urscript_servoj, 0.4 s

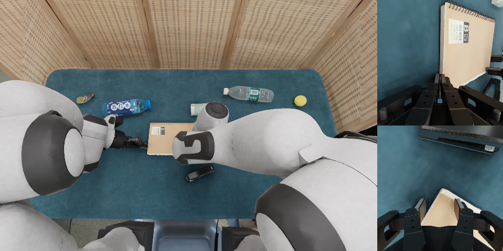R joints 16 21 13 -143 21 160 109, 392 -9 23, -10 16 -98, -56 80 19, 44. L joints 0 23 13 -143 -70 127 28, 392 215 20, 3 -70 -71, 3 -71 70, 1. Camera 157 8 879, 37 2 -93, 6 -100 0
servoj([0.2759, 0.3593, 0.2237, -2.4880, 0.3578, 2.8007, 1.8987]) # right
rq_move(123) # right
servoj([-0.0005, 0.3991, 0.2214, -2.5012, -1.2281, 2.2124, 0.4961]) # left
rq_move(251) # left

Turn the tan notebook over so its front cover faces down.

servoj([0.3068, 0.3598, 0.2260, -2.4686, 0.3466, 2.7860, 1.9408]) # right
servoj([0.0002, 0.4151, 0.2131, -2.4947, -1.2418, 2.2145, 0.5036]) # left
rq_move(254) # left
